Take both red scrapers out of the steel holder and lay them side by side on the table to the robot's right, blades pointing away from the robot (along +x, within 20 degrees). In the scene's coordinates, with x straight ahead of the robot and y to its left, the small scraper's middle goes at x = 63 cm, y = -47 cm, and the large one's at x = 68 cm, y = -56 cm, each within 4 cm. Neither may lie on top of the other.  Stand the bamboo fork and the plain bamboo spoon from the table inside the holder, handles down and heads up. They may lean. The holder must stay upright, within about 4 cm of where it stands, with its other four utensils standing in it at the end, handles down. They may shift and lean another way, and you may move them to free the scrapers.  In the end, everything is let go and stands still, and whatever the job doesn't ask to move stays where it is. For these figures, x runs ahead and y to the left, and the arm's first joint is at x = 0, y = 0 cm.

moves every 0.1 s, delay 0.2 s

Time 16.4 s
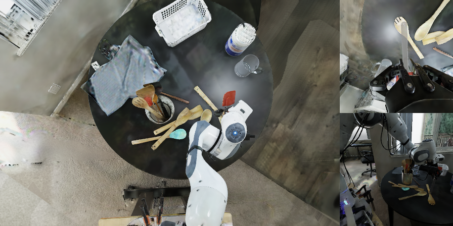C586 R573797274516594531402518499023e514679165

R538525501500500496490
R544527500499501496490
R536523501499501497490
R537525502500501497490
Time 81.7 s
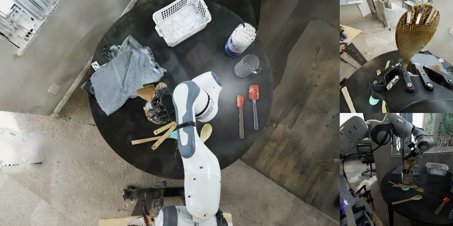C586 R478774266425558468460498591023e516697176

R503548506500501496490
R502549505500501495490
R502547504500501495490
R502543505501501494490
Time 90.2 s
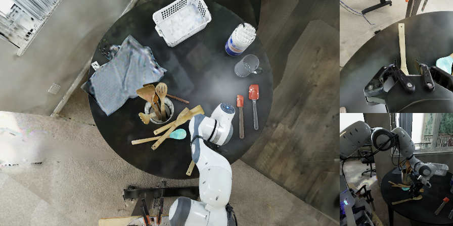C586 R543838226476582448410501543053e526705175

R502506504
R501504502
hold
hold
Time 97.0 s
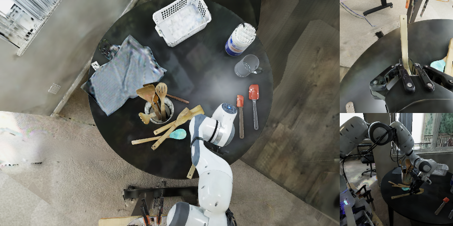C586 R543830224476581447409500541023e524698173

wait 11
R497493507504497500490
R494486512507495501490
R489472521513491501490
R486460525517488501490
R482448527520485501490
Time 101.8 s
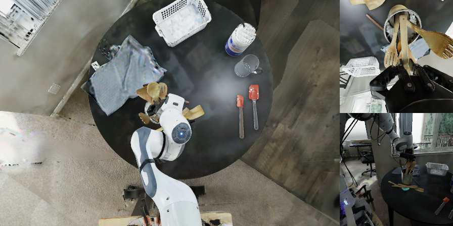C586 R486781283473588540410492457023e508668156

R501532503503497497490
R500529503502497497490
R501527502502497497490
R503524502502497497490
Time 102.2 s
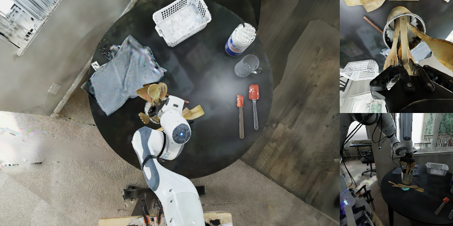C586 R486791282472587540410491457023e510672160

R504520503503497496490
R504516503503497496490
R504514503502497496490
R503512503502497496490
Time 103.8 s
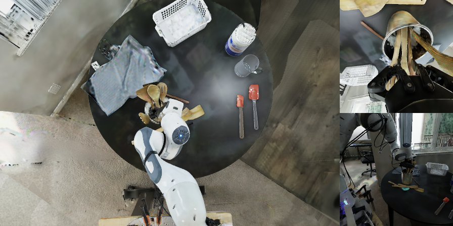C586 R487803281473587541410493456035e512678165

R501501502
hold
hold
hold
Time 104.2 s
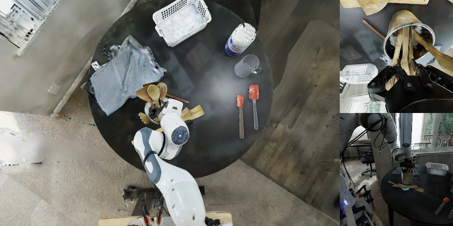C586 R487803282474587542411495455035e512678165

hold
hold
hold
hold
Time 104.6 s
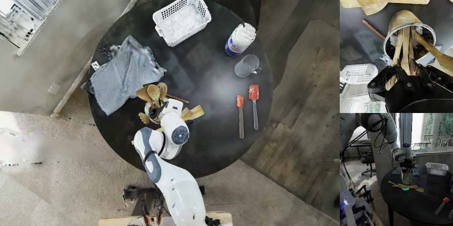C586 R487803282474587542411495455035e512678165

R503489495
R506479490
R510463481499501500500
R514449471499502499500
R515439456497506499518
R514433443495511498518
R509450447494510499533
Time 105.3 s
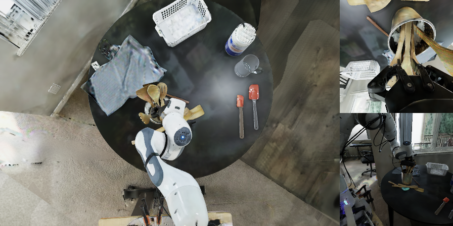C586 R490795283475586545410496456036e512675161

R507451443493513498522
R508451440493515498514
R510452440493517498516
R512451440494517498512
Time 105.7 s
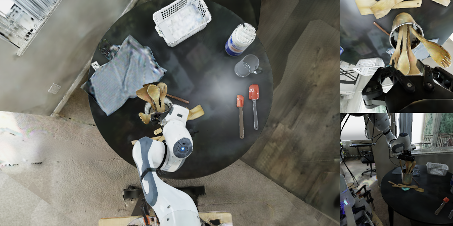C586 R493779274480587546407497464067e507662149

R511460447495515498515
R508468453495513499506
R505482463496509500505
R503492471496506501500
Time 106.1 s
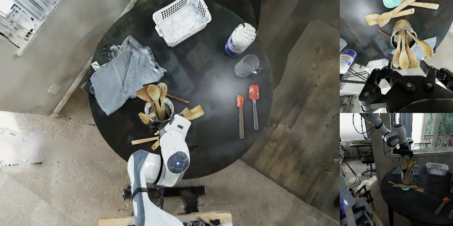C586 R496766264488588545403499476084e498654135

R502499477497505501500
R501502481497504501500
R500502483497504502500
R499501484497503501500
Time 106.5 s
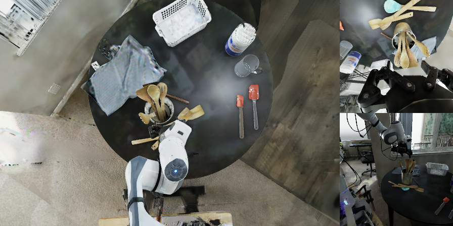C586 R497762260490589545402500480087e494651129

R499499486498502501500
R499498490
R499498494
R500499497
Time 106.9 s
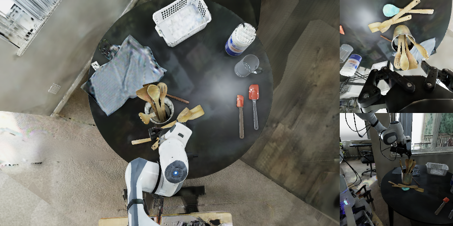C586 R497763257490590544402498482087e493651128

hold
hold
R500502502
R500501502
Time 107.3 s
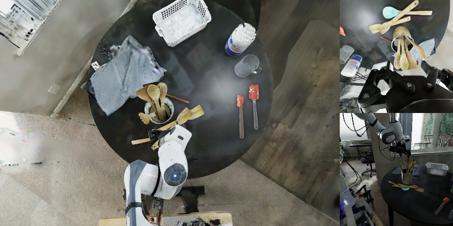C586 R497762255491590543401498483087e492650126

R499501502
R499501502
R499501502
R500501502
R500501502
R500501502
R500501502
R500501502
R500501503
R500500503
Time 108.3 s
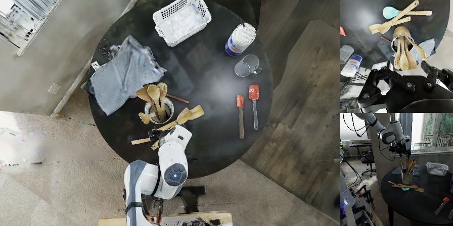C586 R497762255491590543402498483087e492650126

R500500503
R500499503
R500499503
R500499502
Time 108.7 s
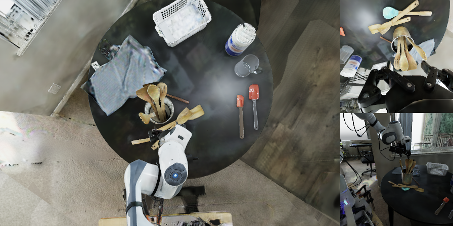C586 R497763255491590543402498482087e492651126

hold
hold
hold
hold
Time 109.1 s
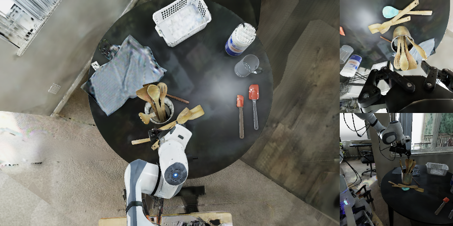C586 R496762256490590543402498482087e492651126

hold
hold
hold
hold
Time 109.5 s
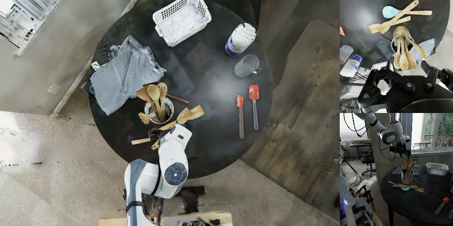C586 R496762256490590543402498482087e492651126

hold
hold
hold
hold
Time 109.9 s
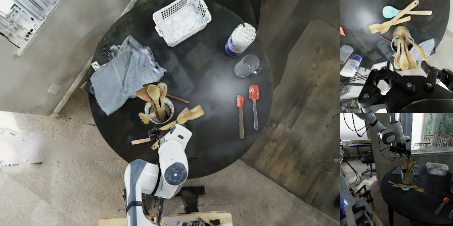C586 R496762256490590543402498482087e492651126

hold
hold
hold
hold
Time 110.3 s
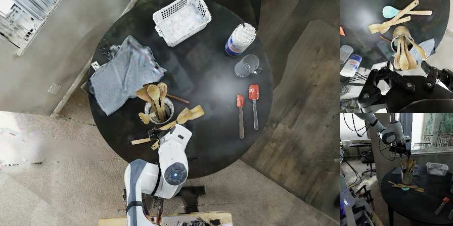C586 R496762256490590543402498482087e492651126

done
